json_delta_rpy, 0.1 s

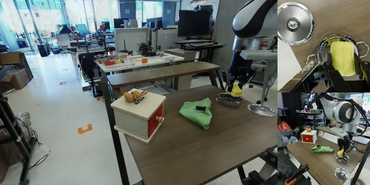R 638 -148 77, -8 4 -100, 36 93 1, 39. Camera 269 454 353, 84 -30 -45, -35 -93 -3

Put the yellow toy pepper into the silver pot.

{"arm": {"position": {"x": 0.0, "y": 0.0, "z": -6.6}, "grip": 0.00}}
